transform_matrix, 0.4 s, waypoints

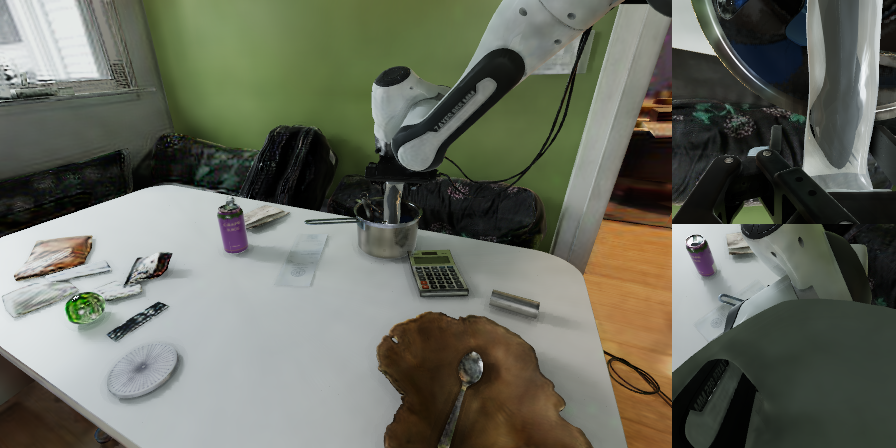R 800 -88 122, 29 -40 -87, 81 59 0, 67. Camera 238 568 441, 71 -56 -43, -63 -78 -4
matrix: -0.513 0.809 0.287 0.800 0.704 0.588 -0.399 -0.088 -0.492 -0.003 -0.871 0.122; gripper: 0.067

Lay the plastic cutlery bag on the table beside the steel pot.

matrix: -0.535 0.787 0.309 0.804 0.700 0.617 -0.359 -0.086 -0.473 0.025 -0.881 0.120; gripper: 0.068
